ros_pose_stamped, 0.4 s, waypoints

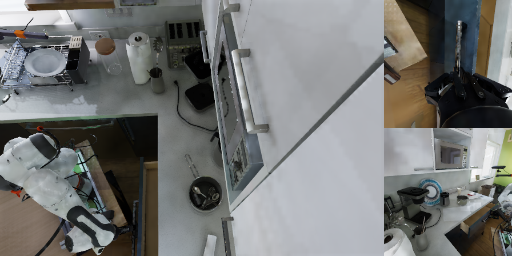R 176 -355 -70, 63 -8 -78, 70 -37 61, 16. Camera 358 -620 1315, 25 39 -89, 85 -52 1
pose: {position: {x: 0.1760, y: -0.3553, z: -0.0697}, orientation: {x: 0.787, y: 0.519, z: 0.253, w: 0.219}}
gripper: {position: 0.0158}

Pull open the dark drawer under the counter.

pose: {position: {x: 0.1379, y: -0.3340, z: -0.0753}, orientation: {x: 0.796, y: 0.522, z: 0.236, w: 0.196}}
gripper: {position: 0.0002}
